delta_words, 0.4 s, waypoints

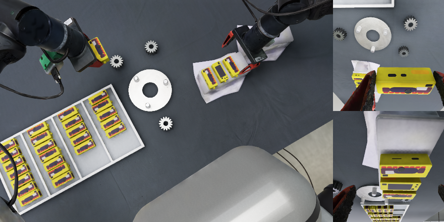R 189 800 295, -37 91 -21, 49 -1 -87, 85. L -171 663 261, 26 95 15, -49 0 87, 60. Camera 919, 0 98 18, 100 0 0

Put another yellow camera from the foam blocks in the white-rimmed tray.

R right 14 down 4 near 4 cw 1 open 2 L left 25 down 68 near 58 tipnear 1 cw 27 tipleft 4 close 14
